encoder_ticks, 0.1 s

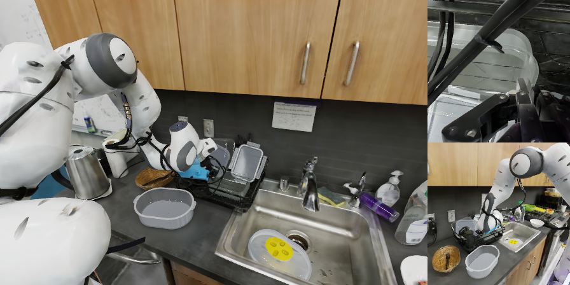R joints 26 44 -21 -120 14 182 0, 649 2 219, 37 -17 -91, 7 98 -16, 7. Camera -53 -329 820, 81 36 -47, 38 -92 -5
2345,2544,1809,677,2213,4117,2049,7

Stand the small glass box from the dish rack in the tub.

2376,2485,1772,659,2202,4067,2045,0
